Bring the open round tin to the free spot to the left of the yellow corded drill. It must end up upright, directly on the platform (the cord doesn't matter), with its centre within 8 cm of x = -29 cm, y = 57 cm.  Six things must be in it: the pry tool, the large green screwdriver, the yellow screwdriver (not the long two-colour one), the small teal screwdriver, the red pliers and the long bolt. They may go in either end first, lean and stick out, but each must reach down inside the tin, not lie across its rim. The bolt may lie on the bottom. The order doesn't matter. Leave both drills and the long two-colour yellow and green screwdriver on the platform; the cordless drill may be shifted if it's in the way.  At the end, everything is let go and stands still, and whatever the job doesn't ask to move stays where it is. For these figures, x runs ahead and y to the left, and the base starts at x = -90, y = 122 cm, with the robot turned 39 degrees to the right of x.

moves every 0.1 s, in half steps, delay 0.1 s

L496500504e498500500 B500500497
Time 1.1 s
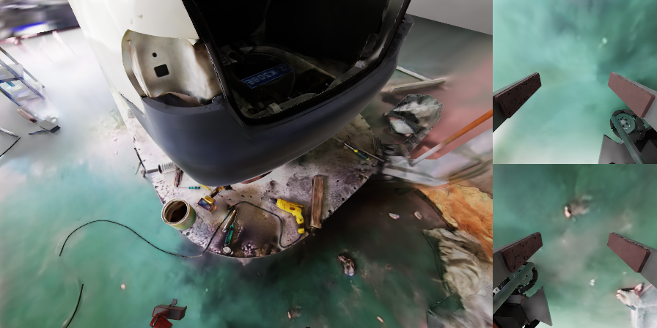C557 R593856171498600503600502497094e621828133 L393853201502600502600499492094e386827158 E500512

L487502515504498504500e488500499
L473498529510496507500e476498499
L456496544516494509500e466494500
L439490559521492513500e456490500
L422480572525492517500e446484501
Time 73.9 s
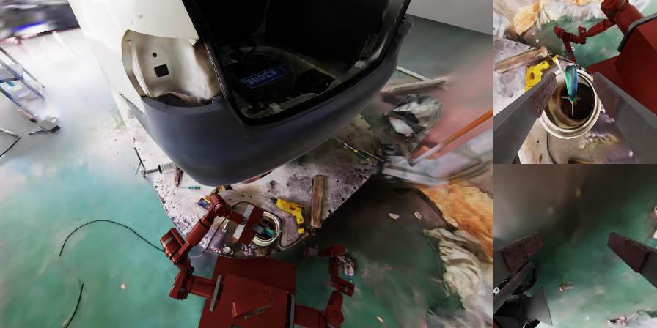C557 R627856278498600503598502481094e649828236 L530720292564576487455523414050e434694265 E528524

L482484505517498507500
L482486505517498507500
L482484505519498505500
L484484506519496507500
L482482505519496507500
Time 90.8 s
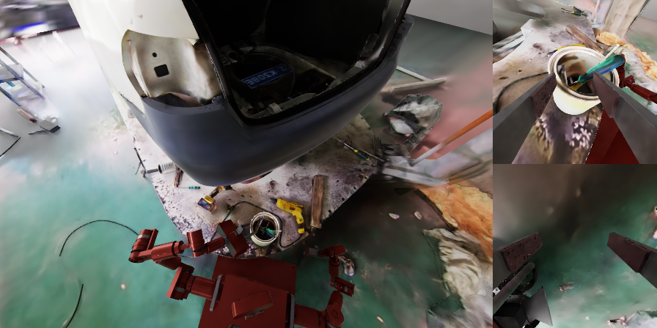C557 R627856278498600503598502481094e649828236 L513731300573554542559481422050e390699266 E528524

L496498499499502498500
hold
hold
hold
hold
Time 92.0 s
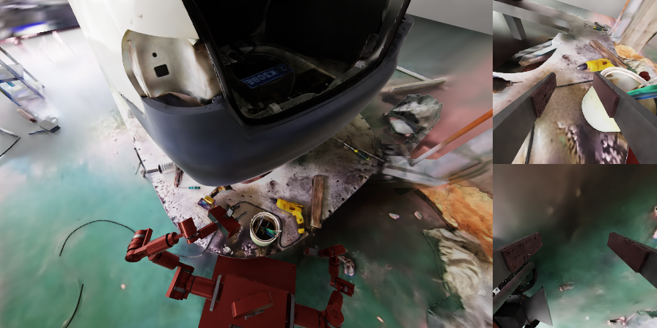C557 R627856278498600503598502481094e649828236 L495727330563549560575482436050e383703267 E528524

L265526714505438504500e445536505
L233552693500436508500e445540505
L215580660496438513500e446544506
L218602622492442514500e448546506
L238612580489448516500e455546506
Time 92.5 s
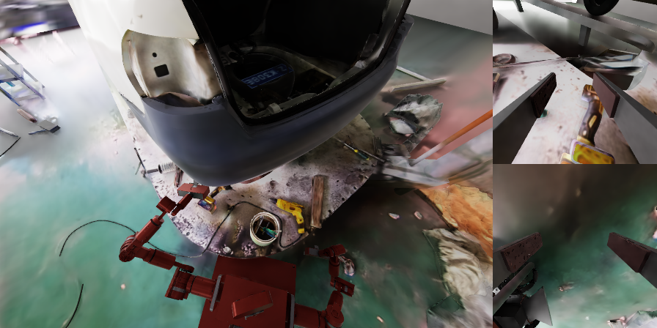C557 R627856278498600503598502481094e649828236 L428740380516551585599491487050e369713269 E528524

L264616548485456517500e460544508
L309606523485466515500e469538506
L361584506488476511500e476528504
L421550499492486508500e487518503
L471518498497494503500e496506501
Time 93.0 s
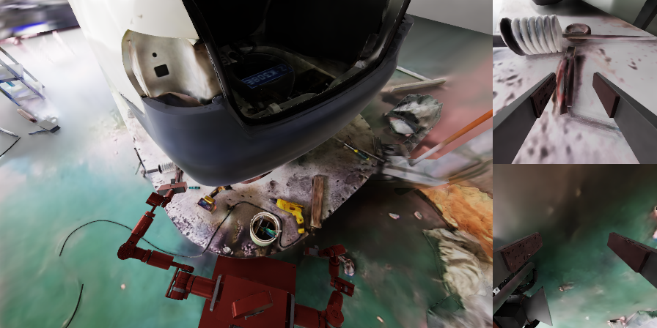C557 R627856278498600503598502481094e649828236 L377765390482560578598504520050e360722270 E528524

L496504499
hold
hold
hold
L495506509501504498509
L489512516499506496509
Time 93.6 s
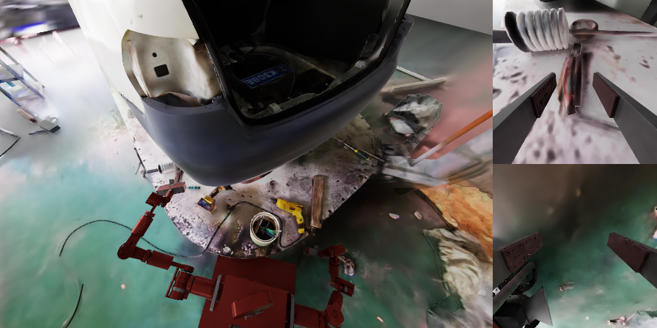C557 R627856278498600503598502481094e649828236 L375767390481560578598504521053e359724271 E528524

L489516516500506494500
L492518514499504496500
L492520514499504498500
L494520513
L497518510499502498500
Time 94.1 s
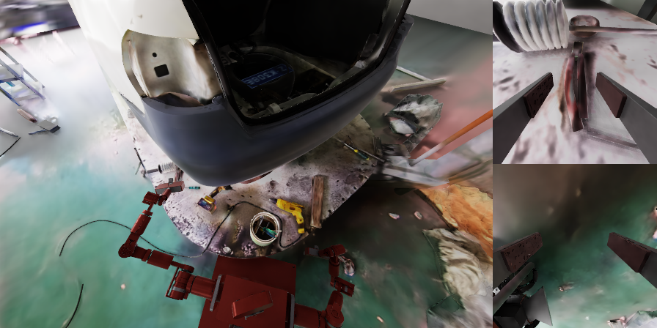C557 R627856278498600503598502481094e649828236 L372771394486561578599501517059e357728272 E528524

L500516508
L500514506
L501512504
L499506502500502500460
L499502502500502500460
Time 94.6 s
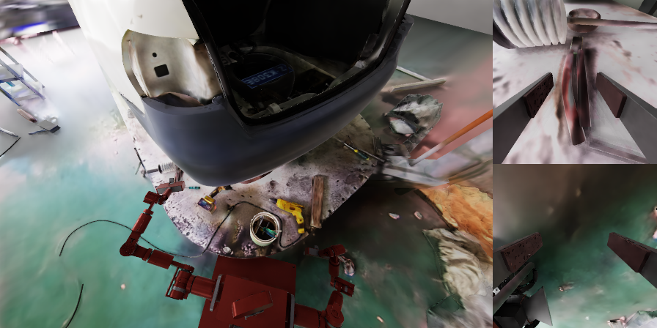C557 R627856278498600503598502481094e649828236 L372774396487562578599501516051e357730274 E528524

L500500500500500500460
L500500500500500500465
L500500500500500500465
L500500500500500500465
L502494501
L502486501501500502490
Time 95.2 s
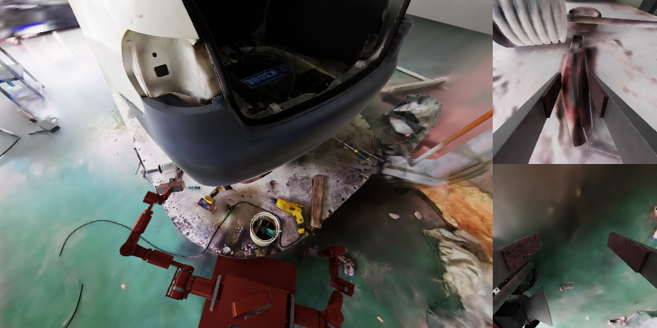C557 R627856278498600503598502481094e649828236 L372774396488562578599500516035e356730273 E528524

L502480499503502503490
L502476499506502502490
L505474497507500498490
L505474495505498495490
L507476491507496490490
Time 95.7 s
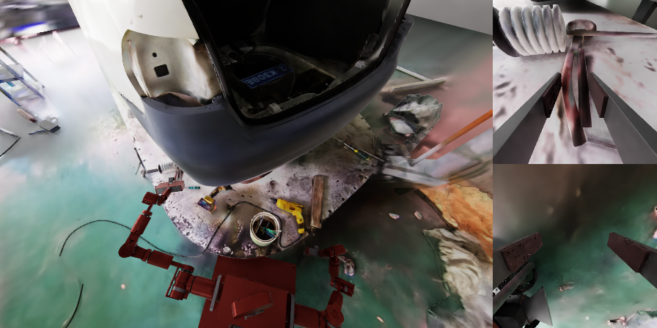C557 R627856278498600503598502481094e649828236 L373769395488559580599500515035e356730272 E528524

L509476490508496486490
L509478490509496484490
L511478491509494482490
L506486493507496490490
hold
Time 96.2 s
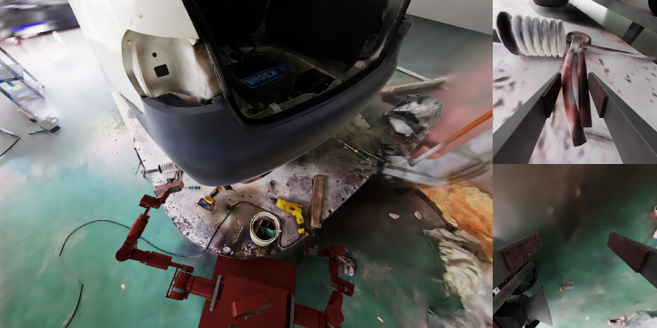C557 R627856278498600503598502481094e649828236 L376764393492554584597486519035e353732269 E528524

hold
hold
hold
L508498500501502498490e500500500
L527492499501502488490e502498501
L555482497503502476490e504494501
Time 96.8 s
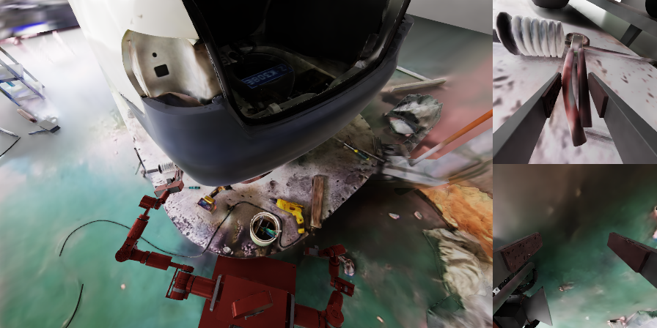C557 R627856278498600503598502481094e649828236 L377763392493554584597483518035e353732268 E528524

L581472492503502468490e506492500
L606464484503504459490e506490500
L625458475502506449490e507488498
L638450466498508441490e509486498
L655442452491508435490e512482501
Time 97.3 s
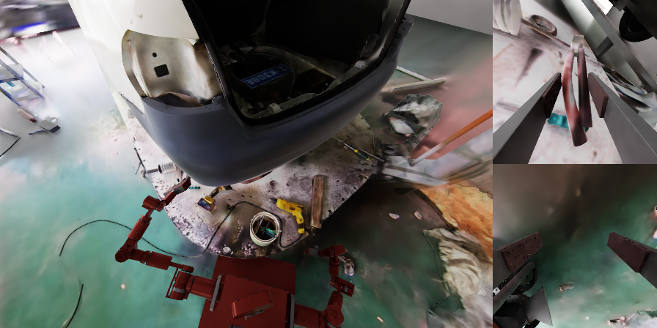C557 R627856278498600503598502481094e649828236 L404754388517550585583447515035e354730268 E528524

L665438439486510432490e514482502
L669436425480512430490e514482502
L669432411475512428490e515480500
L664434397466512428490e516480501
L656434384459514432490e516482501
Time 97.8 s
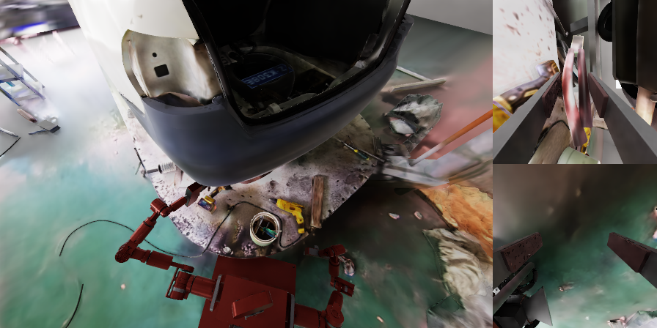C557 R627856278498600503598502481094e649828236 L448737368556540573534409524035e358725268 E528524

L645438377454516435490e516482502
L632442371449516440490e516482502
L615448373444516447490e516484502
L602454373443516453490e516484502
L586460379443514459490e514486502
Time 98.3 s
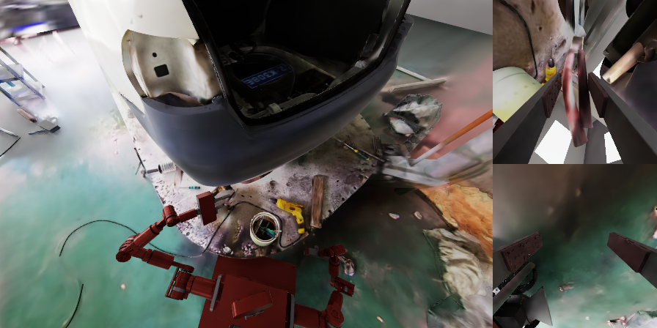C557 R627856278498600503598502481094e649828236 L484722334584528546490425565035e362720269 E528524

L574466386443512465490e514486502
L561472397446512472490e514488502
L548476412450512478490e512490503
L537482427457510482490e510492503
L529488442465508486490e508494502
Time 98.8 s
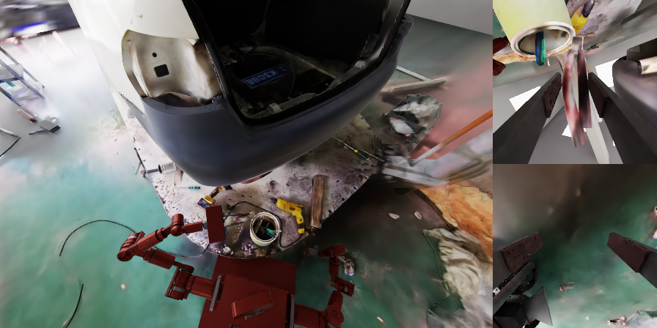C557 R627856278498600503598502481094e649828236 L501713306595520523483470594035e365717269 E528524

L520492458474504490490e506496502
L511494476485502496490e504496501
L503498490e502498501
hold
hold
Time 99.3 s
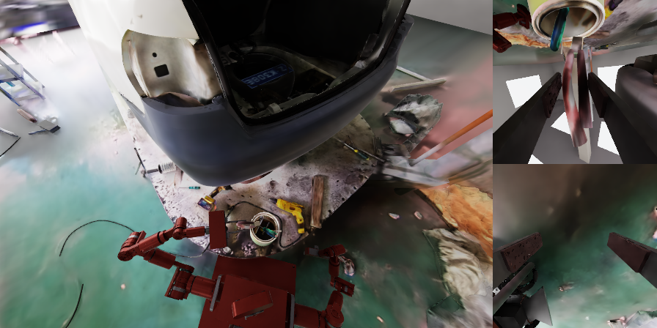C557 R627856278498600503598502481094e649828236 L505712299597518517485487598035e367716269 E528524

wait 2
L508508502496502507490
L516516502492504514490
L520520502491504518490
L518520501491502518490
L518520501491502518490
L518520501493502519490
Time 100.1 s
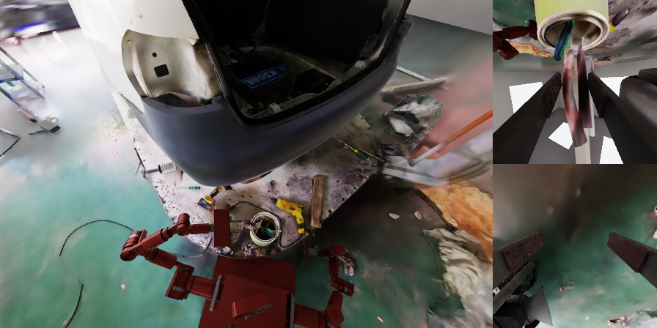C557 R627856278498600503598502481094e649828236 L509716299594532513489493599035e374710269 E528524

L518520501493502519490
L518520501491502518490e543478508
L516522501491502518490e543480510
L516524501493502519490
L516522502491500518490
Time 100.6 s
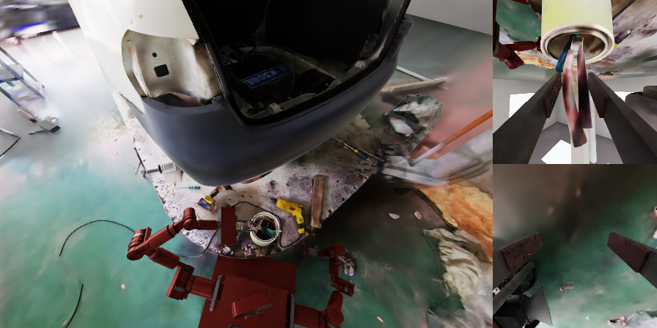C557 R627856278498600503598502481094e649828236 L513721299587549508491498600035e385703270 E528524

L516522502491500518490
L516524501493500519490
L516524501493500519490
L515524500493500519490
L515524500491500518490
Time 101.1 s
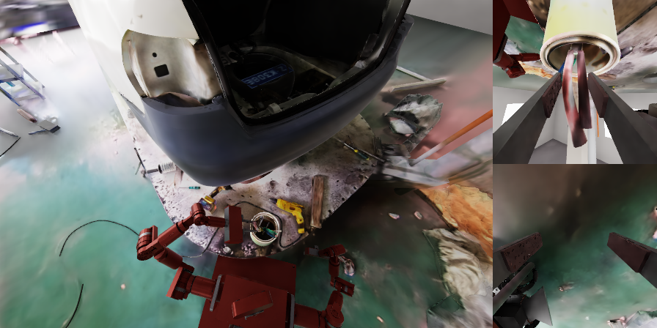C557 R627856278498600503598502481094e649828236 L517727300577563504491504599035e399697269 E528524

L513524498491500518490
L513524499493500517490
L513526499495500517490
L511526499493498517490
L511524499493498517490
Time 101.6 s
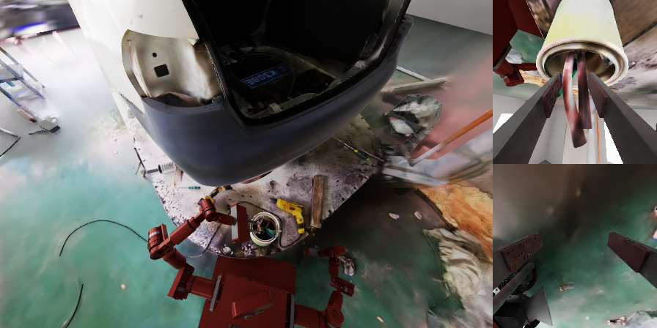C557 R627856278498600503598502481094e649828236 L521733300566575500489510599035e412695270 E528524

L511524499493498517490
L509526498493500517490
L509528498495500517490
L507528498495498517490
L507526498496498515490
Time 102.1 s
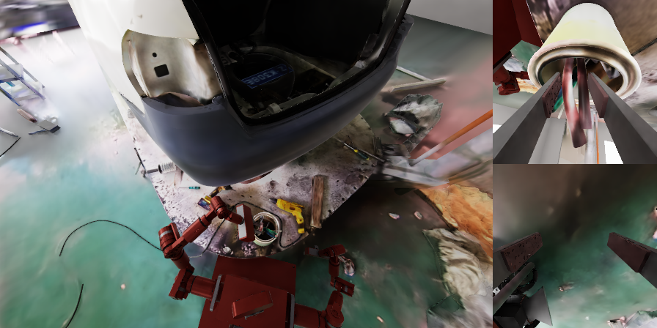C557 R627856278498600503598502481094e649828236 L523740300554584496486513598035e426695271 E528524

L506522500496498513490
L504518499497500512490
L502514499498500508490
L501512498498500508490
L501508498499500504515
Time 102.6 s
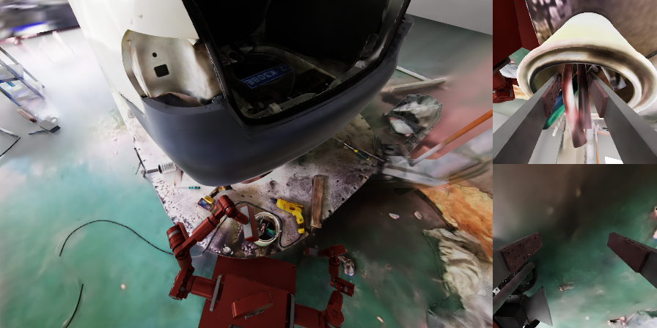C557 R627856278498600503598502481094e649828236 L524744299545589494484515598035e434697272 E528524

L500504500499500502515
L500500500500500500511
hold
hold
hold
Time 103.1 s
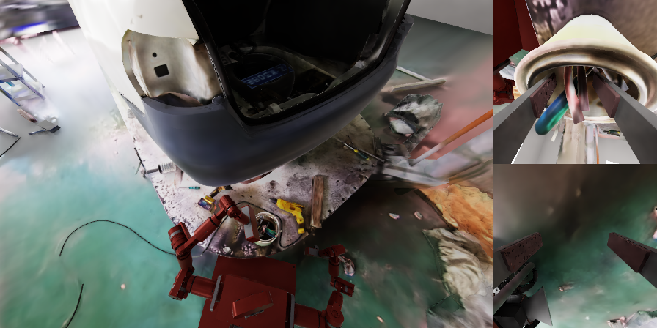C557 R627856278498600503598502481094e649828236 L525745299543590494484515598050e436697272 E528524

L496492501
L493484502
L489480503
L487480502501500502500
L487480502503500503500
